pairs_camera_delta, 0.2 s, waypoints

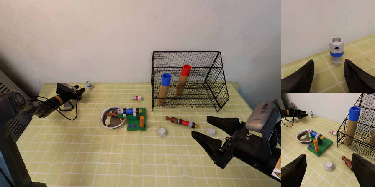R 178 95 332, -58 -26 78, 78 -44 43, 69. L -372 -31 731, 39 -48 78, 90 35 -24, 44. Camera 548, -2 -69 -73

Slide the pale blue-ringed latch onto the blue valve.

R: position x=+1 y=+0 z=+0 rotation rx=+0.0 ry=-0.1 rz=+0.2 grip=+1 | L: position x=+11 y=+0 z=-9 rotation rx=+0.6 ry=+7.1 rz=-1.0 grip=+1
